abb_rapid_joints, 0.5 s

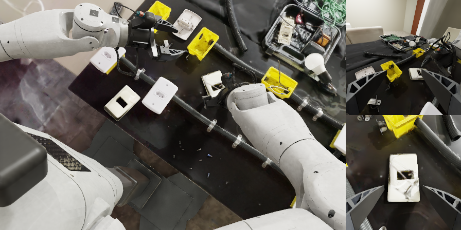R joints -5 -49 -41 -87 84 20 2, 452 -132 19, 27 35 -90, 79 -62 -1, 89. L joints 75 -38 -50 -110 -55 22 -3, 466 68 168, 62 -65 -45, -66 -73 14, 90. Camera 134 -152 826, 20 14 -97, 58 -81 0
T_ROB_R: MoveAbsJ [-4.7,-49.0,-41.0,-87.3,84.5,20.5,2.4], vmax, fine, tool0;
T_ROB_R: g_MoveTo 89.2;
T_ROB_L: MoveAbsJ [75.2,-37.7,-50.2,-110.3,-55.5,22.5,-2.9], vmax, fine, tool0;
T_ROB_L: g_MoveTo 89.8;

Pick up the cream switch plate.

T_ROB_R: MoveAbsJ [-5.2,-49.2,-41.1,-86.6,84.3,20.1,2.5], vmax, fine, tool0;
T_ROB_R: g_MoveTo 87.6;
